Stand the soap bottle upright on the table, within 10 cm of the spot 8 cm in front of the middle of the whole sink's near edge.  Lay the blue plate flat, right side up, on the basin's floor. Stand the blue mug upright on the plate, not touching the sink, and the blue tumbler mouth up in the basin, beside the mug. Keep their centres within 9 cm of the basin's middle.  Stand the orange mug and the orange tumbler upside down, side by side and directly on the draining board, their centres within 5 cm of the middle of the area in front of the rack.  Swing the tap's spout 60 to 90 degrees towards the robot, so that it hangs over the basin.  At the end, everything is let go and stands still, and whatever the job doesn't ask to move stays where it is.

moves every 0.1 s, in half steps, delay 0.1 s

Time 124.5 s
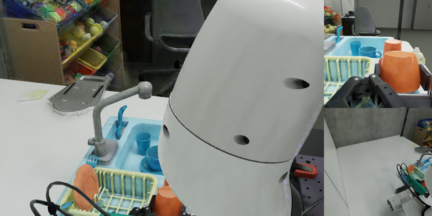C530 R501631379519509598598499481057e539517324

hold
hold
hold
hold
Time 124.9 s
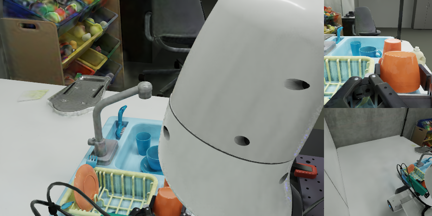C530 R501631378519509598598500481057e539517324

R500498500500500500514
R500498500500500500512
R500498500500500500512
R500498500500500500507
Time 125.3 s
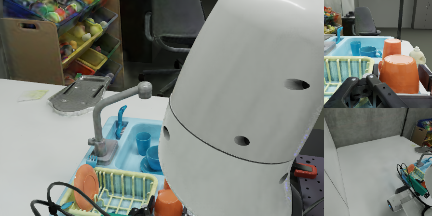C530 R501631378519509598598500481069e539517324

hold
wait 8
R498486489
R496472479
R495458466
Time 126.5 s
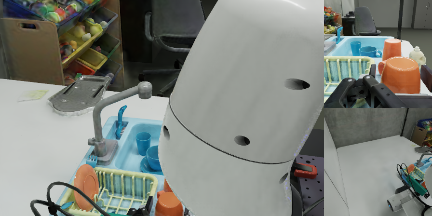C530 R501631378518509598598501481069e539516324

R496446458
R498438457498502498500
R502434458495502495500
R509430467482504496500
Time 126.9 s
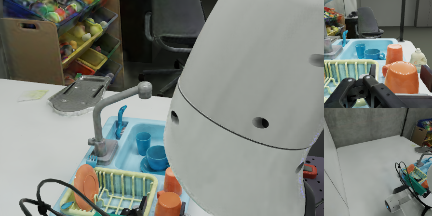C530 R498625372516511598599503483069e541511323

R515426476472504498500
R521422486459506500500
R524422491447506502500
R527428495440506502519
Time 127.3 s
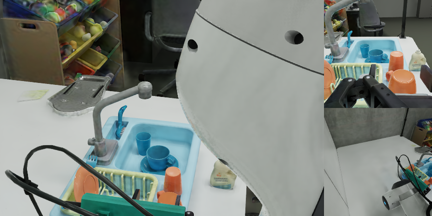C530 R495615368515524596599504484069e546498328

R529432498436504502519
R533444498440502502517
R533454496443502501507
R535468497455502499500
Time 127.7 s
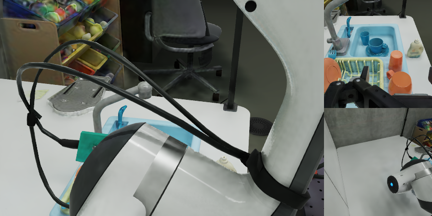C530 R495606367514549586598503482088e555481339

R531480496465502499500
R529492496476500497500
R525500495485500495500
R522506494489500494500
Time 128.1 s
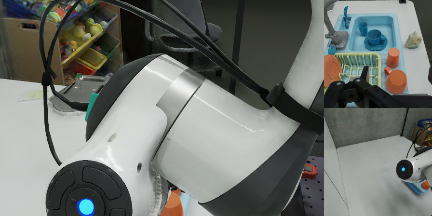C530 R497602367513559580598503482088e561473345

R519506496491500492500
R515506495491502492500
R515506497491502494500
R511502498493502495500
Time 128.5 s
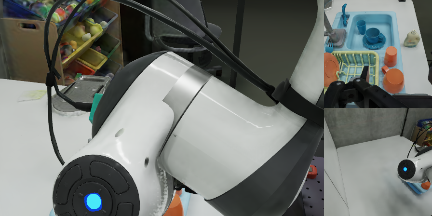C530 R498603367514560578598501481088e562473346

R508500500
R504498499
hold
hold
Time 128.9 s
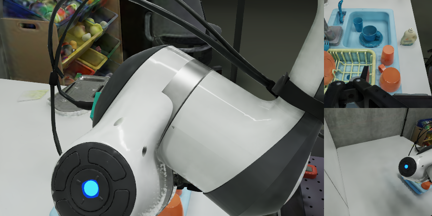C530 R499603367515562577598499481088e563472347

hold
hold
hold
hold
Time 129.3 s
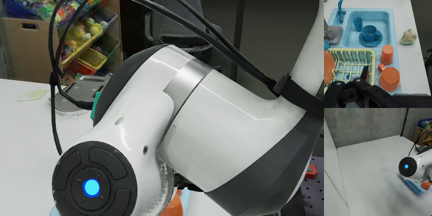C530 R499603366515562577598499481088e563472347

hold
hold
hold
hold
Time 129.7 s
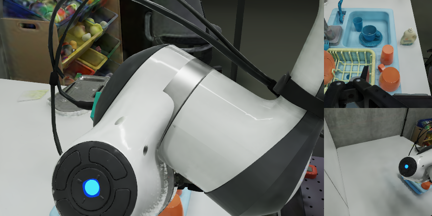C530 R499603366515562577598499481088e563472347

hold
hold
hold
hold
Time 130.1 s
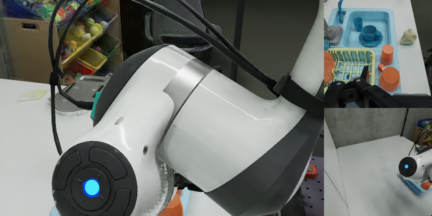C530 R499603366515562577598499481088e563472347

done
